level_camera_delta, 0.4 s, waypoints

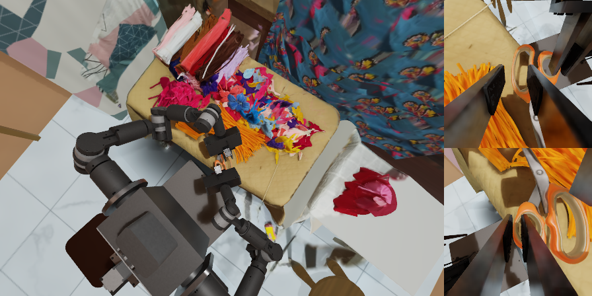R -40 1068 71, -24 80 56, 95 6 32, 9. L 18 1035 121, 19 85 -49, -93 0 -37, 26. Camera 1152, -1 99 16, 100 1 0

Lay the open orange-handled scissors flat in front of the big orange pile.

R498503502500499500491 L501504500500501500499
